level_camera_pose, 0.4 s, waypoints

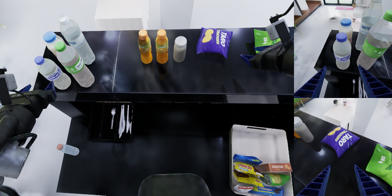R 298 573 396, -37 62 69, 88 0 47, 56. L -398 534 285, -12 45 89, 99 0 13, 74. Camera 1099, -8 92 39, 100 9 0
R575643349463562569588500547056 L400633321488545589599500513074

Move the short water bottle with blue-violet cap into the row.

L398642340489545588599500513082
